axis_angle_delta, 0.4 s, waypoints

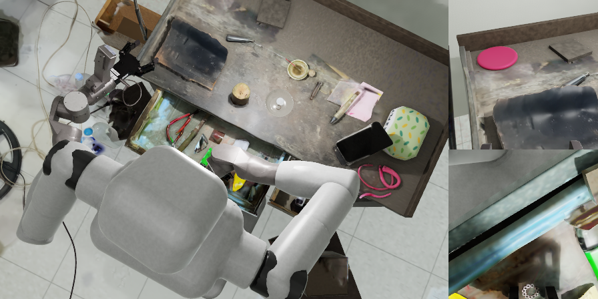R 186 -19 -79, 0 0 -100, 54 84 0, 23. L 363 338 163, 92 -25 -29, -27 -96 -2, 70. Camera 67 -79 1259, 14 7 -99, 47 -88 0

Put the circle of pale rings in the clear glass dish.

right position: 0.0 0.0 -0.2; rotation: 0.38 0.92 0.12 0.1; gripper: 2.3
